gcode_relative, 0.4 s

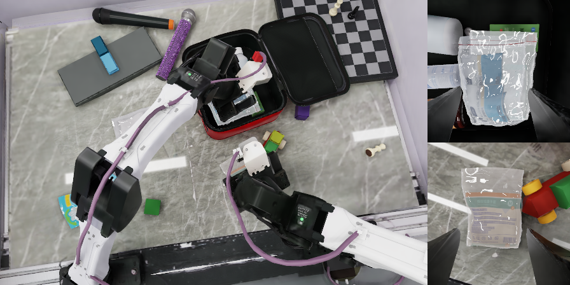R 183 -101 67, 58 21 -79, 36 -93 2, 84. L 409 -89 64, 13 -59 -80, -98 -21 0, 84. Camera 146 -5 767, 20 -2 -98, -14 -99 -1

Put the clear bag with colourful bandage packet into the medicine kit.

T1 G91 G1 X-0.1 Y-0.8 Z-0.3 A0.6 B0.1 C0.0 S85.0
T2 G91 G1 X-0.5 Y-0.2 Z4.2 A0.0 B0.0 C0.0 S84.9
